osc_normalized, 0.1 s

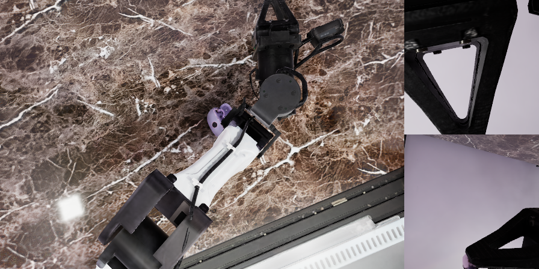R 399 -166 199, 1 97 -26, -97 -6 -25, 2. L 391 -141 192, 93 -32 16, 14 -8 -99, 27. Camera 124 88 753, 17 -7 -98, -38 -93 0

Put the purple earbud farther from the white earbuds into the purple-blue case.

[-0.003, 0.000, 0.001, -0.001, 0.004, 0.001, 1.00, 0.005, 0.000, -0.014, 0.012, 0.007, 0.002, 0.14]
